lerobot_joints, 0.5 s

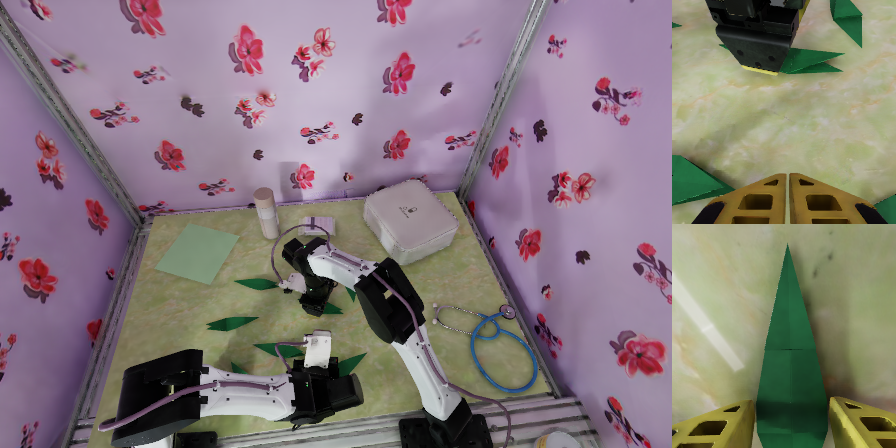R joints 40 132 104 -64 1 -27, 336 -33 13, -3 -4 -100, 92 -38 -1, 36. L joints -81 106 57 -21 -53 -65, 187 -30 66, 81 -8 -58, -11 -99 -1, 0. Camera -104 -51 902, 64 -4 -77, -6 -100 0
{"right_j1.pos": 39.5, "right_j2.pos": 132.2, "right_j3.pos": 104.0, "right_j4.pos": -63.9, "right_j5.pos": 1.1, "right_j6.pos": -26.9, "right_grip.pos": 38, "left_j1.pos": -81.0, "left_j2.pos": 106.3, "left_j3.pos": 57.2, "left_j4.pos": -20.9, "left_j5.pos": -52.7, "left_j6.pos": -64.6, "left_grip.pos": 0}

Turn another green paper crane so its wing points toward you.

{"right_j1.pos": 35.8, "right_j2.pos": 126.0, "right_j3.pos": 96.9, "right_j4.pos": -60.0, "right_j5.pos": 0.1, "right_j6.pos": 33.2, "right_grip.pos": 35, "left_j1.pos": -81.0, "left_j2.pos": 106.3, "left_j3.pos": 57.2, "left_j4.pos": -20.9, "left_j5.pos": -52.7, "left_j6.pos": -64.6, "left_grip.pos": 0}
